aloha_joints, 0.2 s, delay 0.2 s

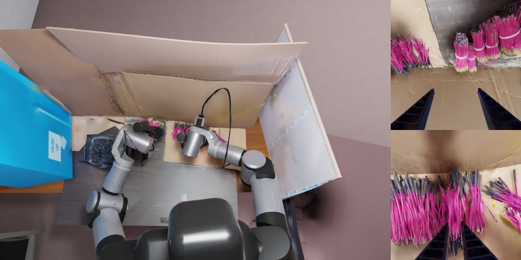R joints -72 -21 72 -63 -48 71 -7, 482 -66 29, 36 -12 -92, -31 -95 0, 20. L joints -46 29 -20 -88 33 84 -109, 529 149 131, 40 -11 -91, 25 97 -1, 70. Camera 124 -14 1261, 31 -3 -95, -12 -99 -1
[-0.800, 0.499, -0.345, -1.540, 0.568, 1.474, -1.897, 0.67, -1.264, -0.369, 1.258, -1.108, -0.838, 1.240, -0.116, 0.19]

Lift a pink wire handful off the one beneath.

[-0.800, 0.499, -0.345, -1.540, 0.568, 1.474, -1.897, 0.68, -1.275, -0.411, 1.246, -1.176, -0.860, 1.280, -0.110, 0.15]
